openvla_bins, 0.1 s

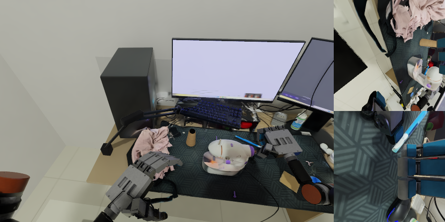R 488 186 837, 8 58 81, -48 74 -47, 0, tips -97 -74 130, -85 -89 119, -50 -87 89, -26 -103 87. L -14 298 552, 44 67 60, 10 -70 71, 145, tips -105 36 147, -158 206 126, -127 221 126, -95 235 127. Base. Camera 743, -1 -75 -66

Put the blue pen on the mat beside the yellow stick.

126 127 134 127 122 122 0 128 128 128 128 128 128 128 128 128 128 128 128 128 128 128 128 128 128 254 128 128 128 128 128 128 128 128 128 128 128 128 128 128 128
